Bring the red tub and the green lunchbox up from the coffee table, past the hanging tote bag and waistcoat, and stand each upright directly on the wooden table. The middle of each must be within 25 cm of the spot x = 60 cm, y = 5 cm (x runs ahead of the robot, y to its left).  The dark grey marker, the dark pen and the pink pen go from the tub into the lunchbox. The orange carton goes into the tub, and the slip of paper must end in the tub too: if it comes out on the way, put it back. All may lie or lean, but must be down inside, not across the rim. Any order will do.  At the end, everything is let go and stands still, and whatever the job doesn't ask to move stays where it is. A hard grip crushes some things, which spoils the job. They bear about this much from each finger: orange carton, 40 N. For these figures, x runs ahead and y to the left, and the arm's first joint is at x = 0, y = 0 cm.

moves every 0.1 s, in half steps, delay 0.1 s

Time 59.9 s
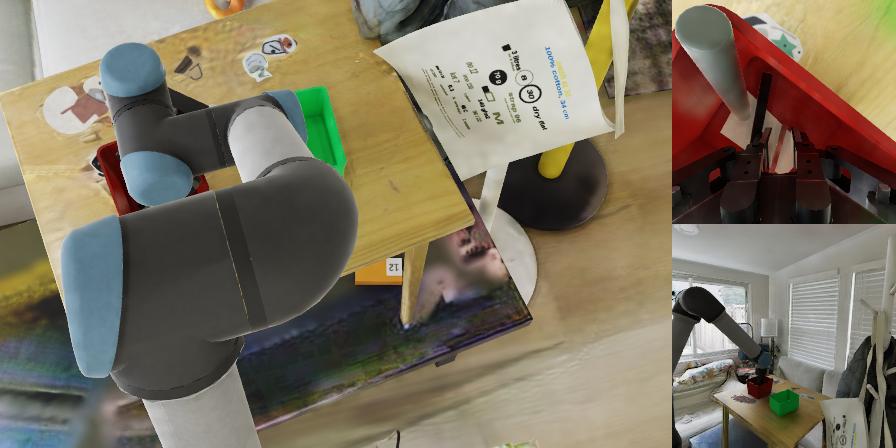C564 R438799402498600490589497454018

hold
R500502500500500500482
R500500500500500500482
R500500500500500500482
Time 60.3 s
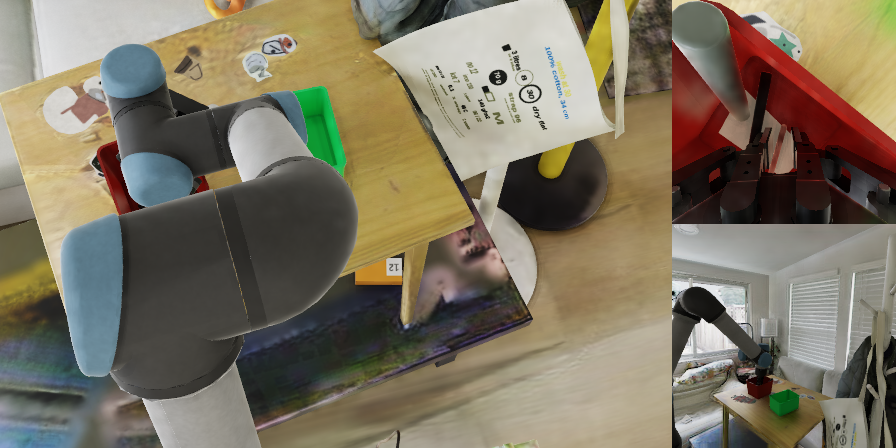C564 R438799402498600490589497454018

hold
R500500500500500500494
R500500500500500500495
R500500500500500500495
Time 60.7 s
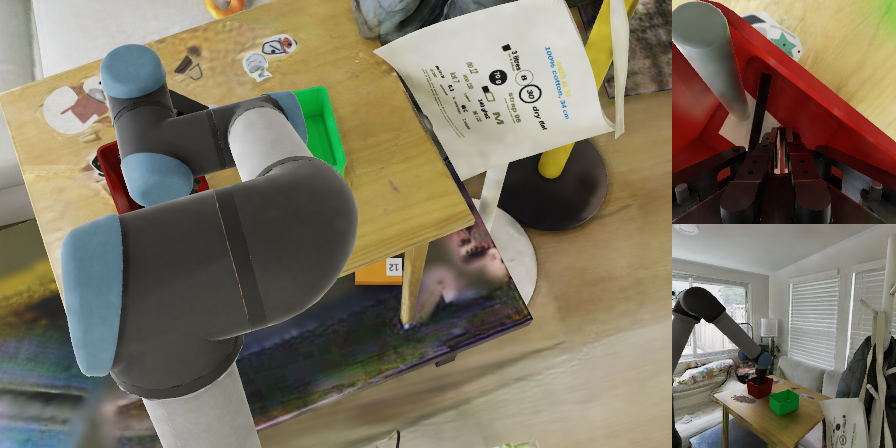C564 R438799402498599490589497454005

R500500500500500500495
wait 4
R500494500
R500490500
R500482500
R499472501
R499452501
R499436504
R499410504
